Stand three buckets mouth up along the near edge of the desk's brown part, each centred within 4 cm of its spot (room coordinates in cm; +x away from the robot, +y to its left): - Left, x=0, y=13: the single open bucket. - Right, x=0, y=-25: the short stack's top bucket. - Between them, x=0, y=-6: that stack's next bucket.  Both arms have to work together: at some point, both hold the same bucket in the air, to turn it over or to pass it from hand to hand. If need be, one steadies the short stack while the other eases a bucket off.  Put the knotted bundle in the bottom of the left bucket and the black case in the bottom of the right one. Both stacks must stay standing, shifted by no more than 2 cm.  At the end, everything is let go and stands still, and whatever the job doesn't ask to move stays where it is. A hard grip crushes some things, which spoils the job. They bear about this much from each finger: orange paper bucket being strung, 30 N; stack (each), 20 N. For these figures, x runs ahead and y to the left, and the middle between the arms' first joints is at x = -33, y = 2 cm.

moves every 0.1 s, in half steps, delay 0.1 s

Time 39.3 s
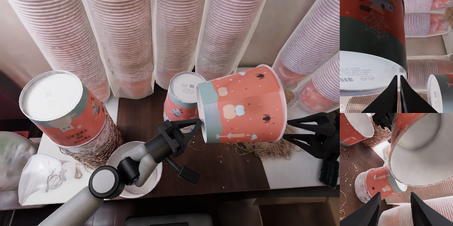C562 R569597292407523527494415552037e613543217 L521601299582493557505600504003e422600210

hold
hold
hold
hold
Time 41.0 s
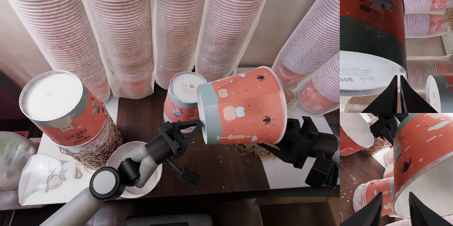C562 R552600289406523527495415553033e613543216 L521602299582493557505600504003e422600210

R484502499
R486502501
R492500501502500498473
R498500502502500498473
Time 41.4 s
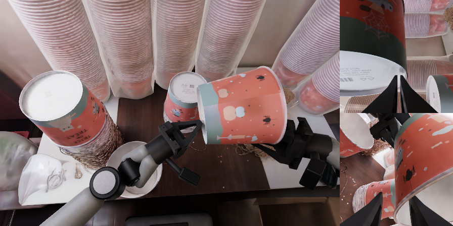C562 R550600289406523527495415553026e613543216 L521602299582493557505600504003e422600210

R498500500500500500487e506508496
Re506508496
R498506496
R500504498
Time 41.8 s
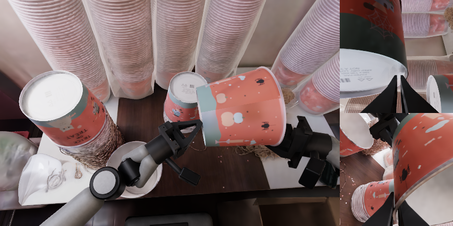C562 R549600289406523527494415552004e614543216 L521602299582493557505600504004e422601210

hold
hold
hold
hold
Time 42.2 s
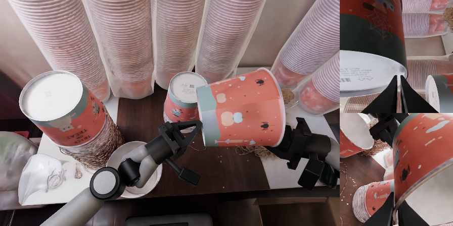C562 R549600289406523527495415553004e614544216 L521602299582494557505600504004e422601210

hold
hold
L500498500500500500527
L498498500500500500527
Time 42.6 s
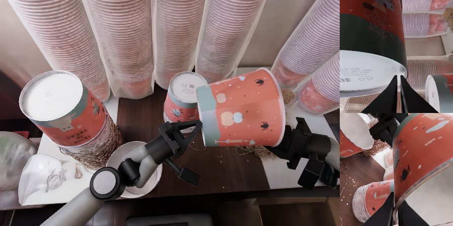C562 R549600289406522527495415553004e614544216 L521602299582494557505600504009e422601210

L500498500500502498516
hold
hold
hold
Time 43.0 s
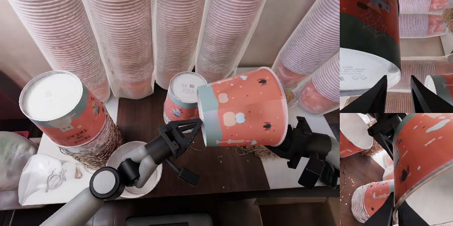C562 R549600289406522527495415552004e614544216 L521603299582494556505600503029e422600210

hold
R510500501500500498500 L484500499
R522500501 L468504498
R534506498501500490500 L446514500499498508500
R544510499503500482500 L432524501497498514500
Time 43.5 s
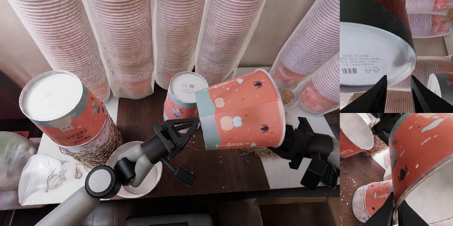C562 R551600289406523526494415553004e614543215 L518601299583492556507600504029e420599209

R540514495504500476500 L449520513496500524500e471470490
R532516494504500472500 L470516524496500534500e482472505
R528518496504502470500 L488508529495500538500
R524516494504500472500 L494508532495500540500
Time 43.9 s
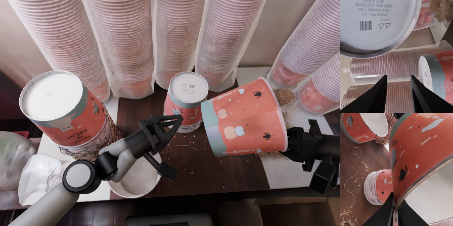C562 R559604288413541527477417551004e614538213 L509605303582511556486599501029e415592210

R527520490504500472500 L494504536497500542500
R529520492504500472500 L494506536495500542500
R527518492504500472500 L491506538495498542500
R527518492504502472500 L493502538497500540500
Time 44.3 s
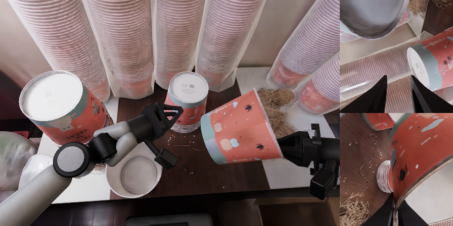C562 R563609286421555527463421549004e613533210 L508605309576533556462592499029e414586216

R527518492504500472500 L495502538497500540500
R529518492504500472500 L491504540497498540500
R528518494506500472500 L493502538497500540500
R527518492504500472500 L493502540497500542500
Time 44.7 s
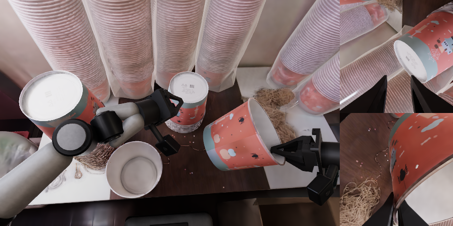C562 R568613284433569529448429547004e612529207 L508606315565554554438578496029e416580224

R527518492504502472500 L493500540497500542500
R527518492504500472500 L493496540497500540500
R529518492504500472500 L493498540497498540500
R528516494504500472500 L493498540497498540500
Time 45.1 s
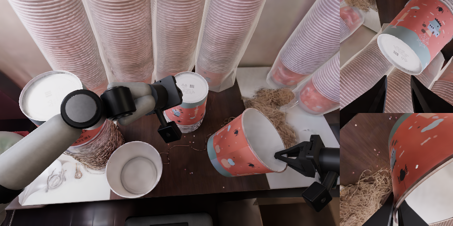C562 R573618281448580530435440546004e611525204 L507607322547572552418557494029e422574234

R527516492504500472500 L495498538497500540500
R526518494504500472500 L493496540499500540500
R527518492504500472500 L493496538499500540500
R529516492506500472500 L493498538497500540500
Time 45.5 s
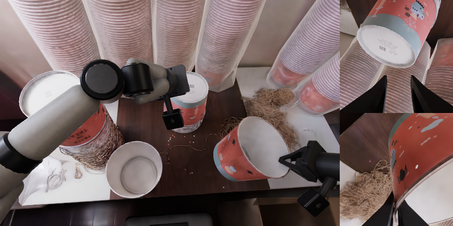C562 R578622280465588532424453545004e610523202 L506608330525583549406532493029e430568243

R529516492504500472500 L493496538497500542500
R528518494504502472500 L493496538497500542500
R526518494504500472500 L498500536497500538500
R525518490504500472500 L496504534500500534500
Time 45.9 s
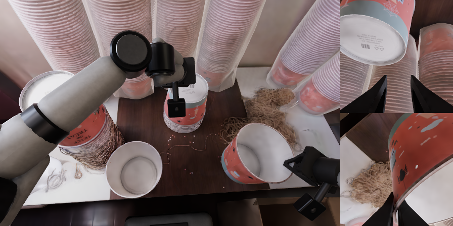C562 R583626278483592534416469544004e610522201 L505608337501588547400505493029e441561251

R525524490504500474500 L497526522500500524500
R523530489502500476500 L495544514499498516500
R516542493501500484500 L492552505497498510500
R506546496503500492500 L494552500
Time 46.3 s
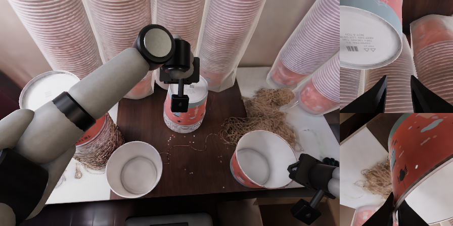C562 R589631276500593536411484543004e610522201 L505612341488587547401489493029e450560255

R502546496500500496500e511536511 L494544498
R508528499 L492528499
R505512514 L492522501
R501508520506498498500 L492520503
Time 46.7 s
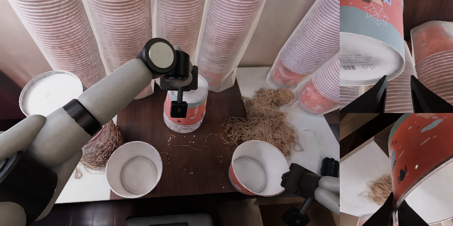C562 R589640273503594534411487544004e611528203 L505619341487588546401489494029e452563255

R502520506 L494522502
R504520502 L492520499
R504514504 L492516499
R504512504 L492514501
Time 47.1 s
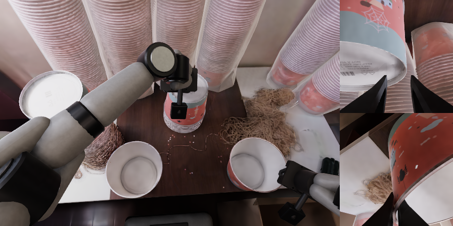C562 R588643275503593536411486543004e612530205 L505621341487588546401489494029e452564255

R506510502 L492512501
R504512502 L492514501
R504512502 L492518501
R502510502 L492518501
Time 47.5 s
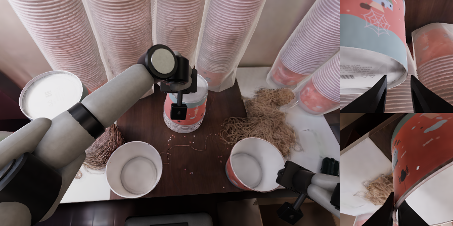C562 R589645275503593536411486543004e612531205 L505623341487588546401489494029e452564255

R504506502 L492514499
R502504502 L492512499
R502504500500500500525 L492512499500498500477
R502504500500500500525 L492512499500498500477
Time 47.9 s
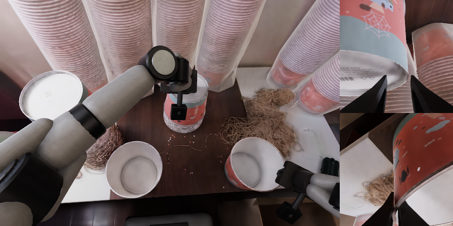C562 R589645275503593536411486543009e612532206 L505623341487588546401489494023e452565255

R504502502500500500515 L490510499500498502489
R504500502 L492508497
L494508498
L494508498
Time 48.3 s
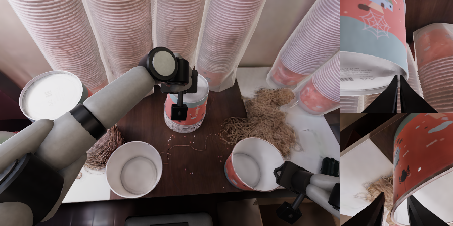C562 R589646275504593536411487543028e612532206 L506623341488587547401489494003e452565255

L494508498
L494506498
L494506498
L494508498
L494506498
L494508498
L494506498
L494506498
L494508498
L494506498
R502486498 L496502500
R502472498 L496496502
R504460500 L496490506
R500460500 L496486506
R502466498 L496484506
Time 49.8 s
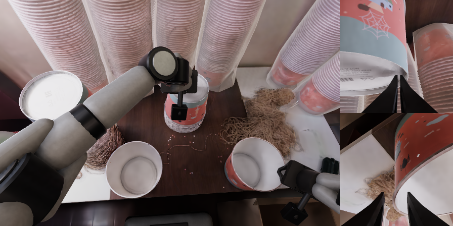C562 R590641275504593536411487543028e612529204 L505623341488588547401489494003e452565255

R500476498 L497482508
R500468498 L497470508
R500456498 L499458508
R502466502 L501462510
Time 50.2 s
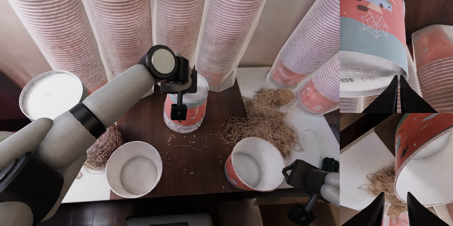C562 R591634274504594535411487543028e610525201 L505622340487589545401488494003e453564255

R498484502 L499470512
R494498498 L501480508
R494498500 L501482508
R496500500 L501482508
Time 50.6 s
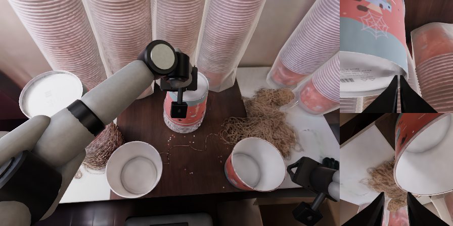C562 R592632275504593536411487543028e610523199 L505621341487588545401488494003e453563255

R496500498 L501480508
R496500498 L502484506
R496500500 L500490504
L500494502
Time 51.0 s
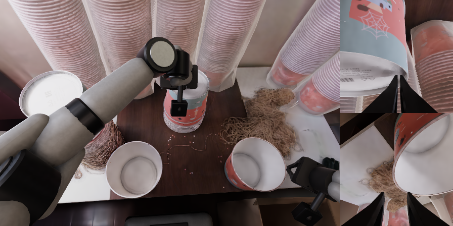C562 R591632275504593536411487543028e610523199 L505619342487588546401489494003e453562255

L500496502
hold
hold
hold
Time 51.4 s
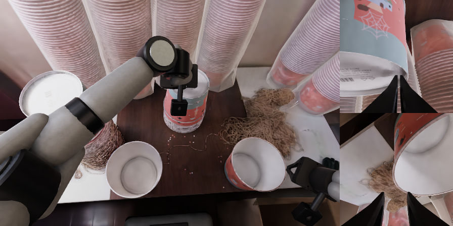C562 R591632275504593536411487543028e610523199 L505619342487588546401489493003e453562256

hold
R496492500500500504500 L502482500
R490484501499500510500 L502464500
R487472507501500516508 L502438500
R489462513501500520508 L502428498
R491462511501502520500 L502428500
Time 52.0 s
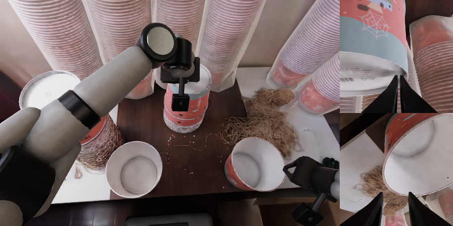C562 R587629274494594534412479543033e609522199 L505610342487588546401489493003e452558256

R489454515500502526505 L502414500
R479446515498502534500 L502398498
R483442519500502534500 L502400496502500496500
R483446515498502532500 L503414492503500492500
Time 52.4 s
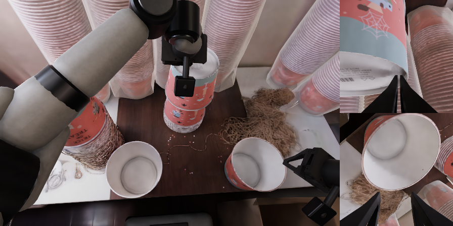C562 R582620276473591532419461544038e609520197 L506591342488588546401490493003e452550256

R489460511498502530500 L503462480501500482500e465468484
R493470512500500528500 L506496474502500472500e443492476
R495480508498500526500 L502514470502498466500
R495484508498502526500 L502524468501498462500
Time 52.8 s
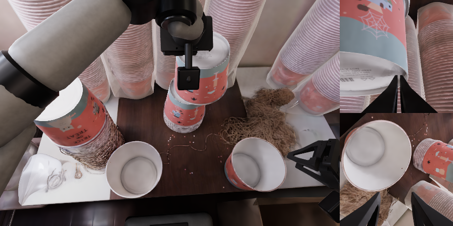C562 R579612278454583531430445545038e609520198 L509582338501587549400505494003e445545253

R496488506498502526500 L502536464499500462500
R496488506498500526500 L502534466501498462500
R496486506498500526500 L506528466501498460500
R496486506498502526500 L506528466501500460500
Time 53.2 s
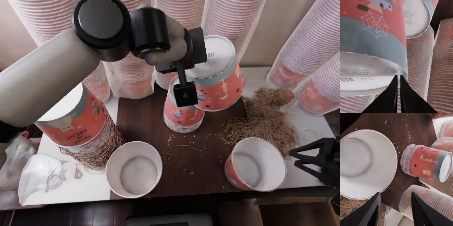C562 R577609278439574529442433546038e610523201 L511585331525582551405532495003e432553247

R496488506498502526500 L504530466501498462500
R495488508498502526500 L504532466503498462500
R496488506496500526500 L508530464503500462500
R494486506496500526500 L506530466501500462500
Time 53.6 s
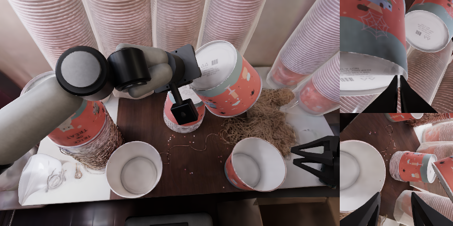C562 R575605279425560528457424548038e611527205 L514589323550569553420560497003e423564238

R495486508498502526500 L506528466501498462500
R496486506498502526500 L506528464501498462500e479562455
R496488506498502526500 L509528462501500462500e483562455
R495488508498500526500 L511530463501500460500
